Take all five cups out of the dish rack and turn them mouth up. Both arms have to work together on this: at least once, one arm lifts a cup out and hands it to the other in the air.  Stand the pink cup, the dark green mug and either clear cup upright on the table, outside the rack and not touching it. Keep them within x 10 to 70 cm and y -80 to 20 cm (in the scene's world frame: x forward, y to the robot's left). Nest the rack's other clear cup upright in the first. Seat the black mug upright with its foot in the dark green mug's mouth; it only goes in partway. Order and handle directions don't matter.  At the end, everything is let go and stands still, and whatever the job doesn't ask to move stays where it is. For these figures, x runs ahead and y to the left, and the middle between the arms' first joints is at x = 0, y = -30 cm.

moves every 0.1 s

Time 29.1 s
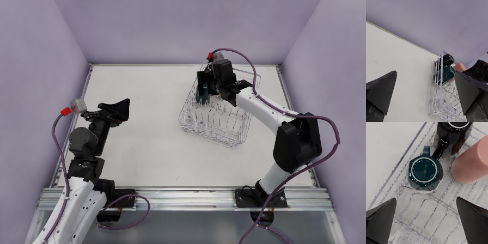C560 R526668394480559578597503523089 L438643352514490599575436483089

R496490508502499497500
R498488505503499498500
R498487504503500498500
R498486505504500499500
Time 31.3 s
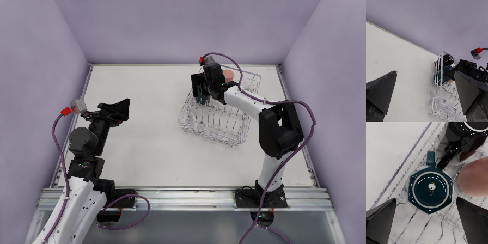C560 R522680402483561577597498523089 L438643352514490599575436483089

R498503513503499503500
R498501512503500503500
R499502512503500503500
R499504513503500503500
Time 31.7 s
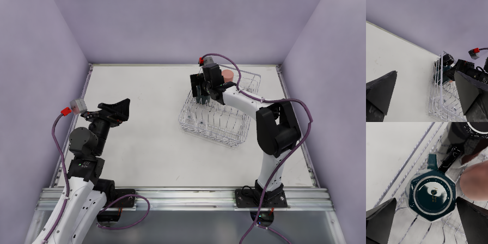C560 R521682404482560578597498524089 L438643352514490599575436483089

R499506513502500503500
R499505511502500503500
R499503510501499503500
R499501508502499503500
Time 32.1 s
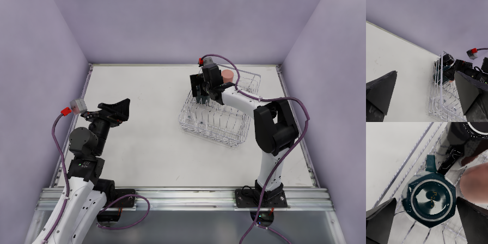C560 R521684405483560578597497523089 L438643352514490599575436483089

R499499507502499503500
R499499507502499503500
R499499507502499503500
R500499506501499503500
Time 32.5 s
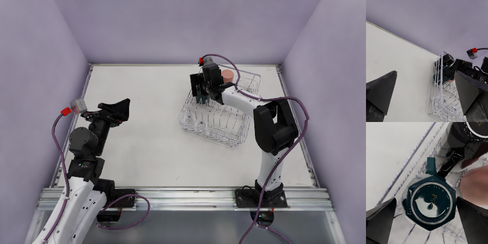C560 R521684406482559579597499523089 L438643352514490599575436483089

R500500504
hold
hold
hold
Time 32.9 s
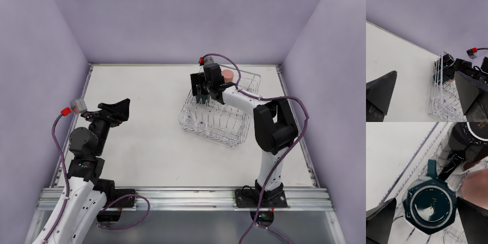C560 R520684407480558579597500524089 L438643352514490599575436483089

hold
R500499500500501500460 L503500501499502498500
R500499500500501500460 L506500502498503496500
R500500499500500500460 L514499505494507491500
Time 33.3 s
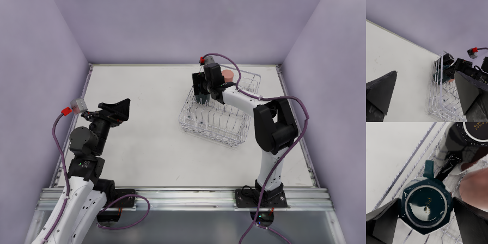C560 R521684408481558579597499524078 L438644353514492599574434484089

R498500498499500500460 L521498507492511486500
R498497498500500500460 L527493508490515482500
R499493498500500500460 L532488508491518479500
R501480498501500501490 L534484507491519477500
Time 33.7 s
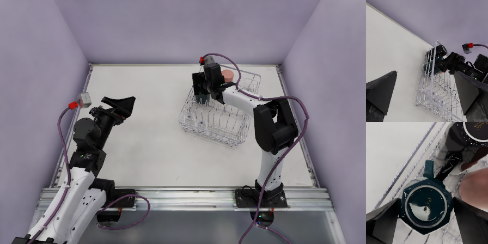C560 R521684408481558579597499524078 L444647356523502597562422487089

R502466497503500502490 L535483506491519476500
R502452496504500502490 L533481505493518477500
R503438497507500503490 L531479504495516479500
R503428497509500504490 L527476503498514481500
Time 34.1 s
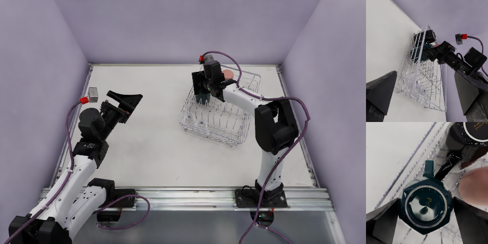C560 R521681407481560577597499524078 L451650359536511592544410493089

R504418497511500505490 L526472503499514482500
R503428498511500505490 L520471501502511487500
R504428498511501505490 L520472501502511487500
R505428498511501505490 L521473501502511487500
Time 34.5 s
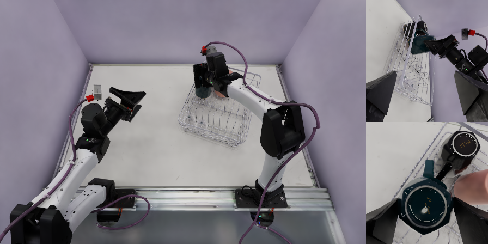C560 R521669406479557579597500525078 L456649361544511589532405496089

R505436498510501504490 L519474502503510488500
R503429496510501508490 L524475504500512485500
R502422493511502512490 L528473504499515482500
R497429489509502519490 L532472506497517479500
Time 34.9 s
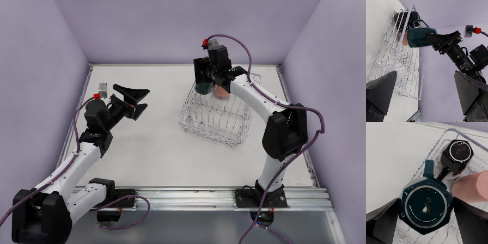C560 R521659405477555580597503525078 L461650363553511584519402501089

R493437486507503525490 L533472506497518478500
R489448483505504530490 L528472503499515481500
R486460482502504532490 L523470500501513484500
R484470481500504534490 L516469497505509488500
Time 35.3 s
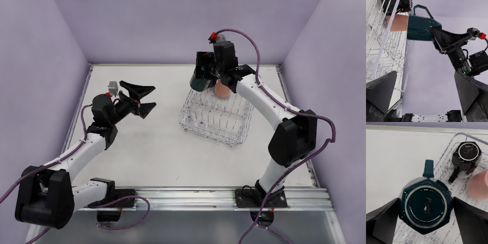C560 R518652401469551580595524521078 L467650366563510577504400509089

R483472483500503535490 L511470497507507492500
R481469484502504536490 L508474497507505495500
R481463486503504537490 L507478497506504497500
R480458486505504538490 L506479498506503497500
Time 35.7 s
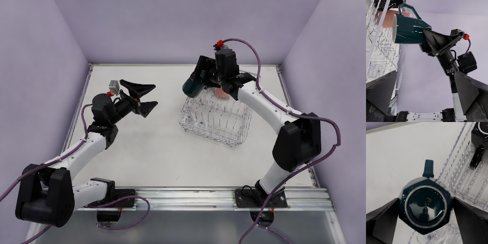C560 R514655395460550577586549513078 L468647365565506576500400508089

R479454486506504538490 L506480498506503498500
R478454486506503539490 L505482498506503498500
R477455485505503539490 L503488499504502499500
R477455485505503539490 L501495499
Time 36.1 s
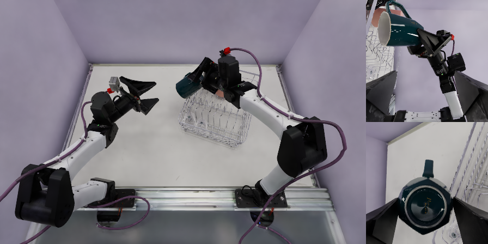C560 R510655392453542578570571504078 L470643365567501575498400503089

R476454483505502539490
R475453481506502539490
R474451480506501540490
R476449480507501539490
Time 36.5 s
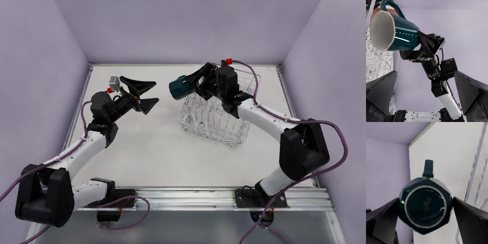C560 R505656388447533578549587496078 L470642365567501574498400503089

R479448482507501537490
R484448485508501533490
R487448486509502529490
R491449487509502527490
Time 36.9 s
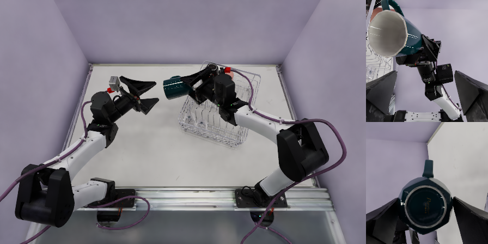C560 R500655385442525578530595493078 L470642365567501574498400503089

R492453487509502525490
R493456487508502524490
R497457490509502520490
R497458490509502519490
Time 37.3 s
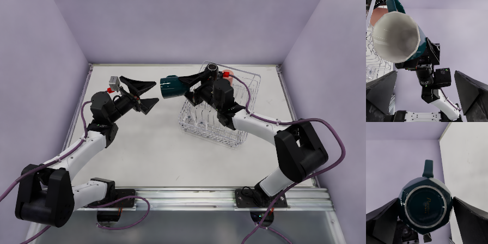C560 R497653383440517578516598491078 L470642365567501574498400503089

R497461491508502518490
R499464491508502516490
R500467492508502513490
R501469493508501511490
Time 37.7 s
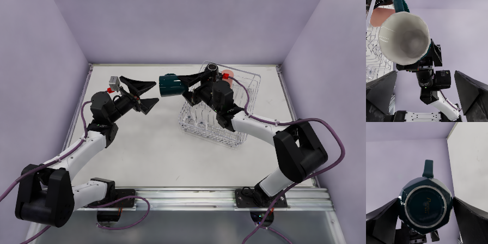C560 R496651382440513579509599491078 L470642365567501574498400503089

R502470494508502509490
R502471494508501509490
R502472494508501508490
R502472494508501508490
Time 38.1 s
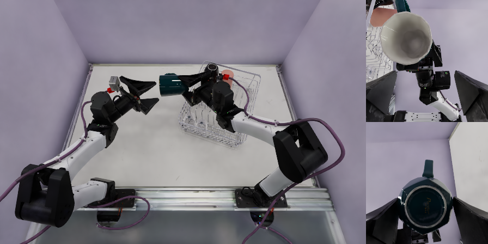C560 R496650381440511580507599491078 L470642365567501574498400503089

R502472495508501507490
R502474496507500506490
R501480498506500504490
R501491500503500502490
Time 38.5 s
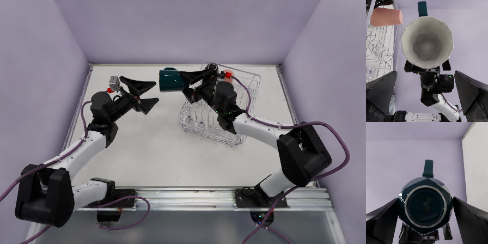C560 R496642380440501580500600499078 L470642365567501574498400503089

R500502501
R500507502
R500508502498500498490
R500508502498500498490
R499508501
R499508501
R499508501
R500508501
R500507501
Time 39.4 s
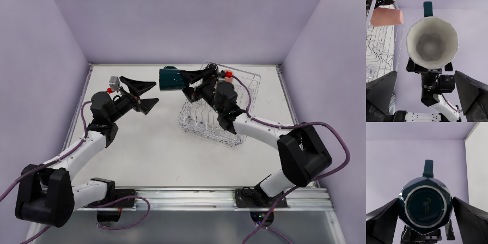C560 R496641380440500580499600500078 L470643365567501574498400503089

R500507501
R499506501
R499505501
R500504501
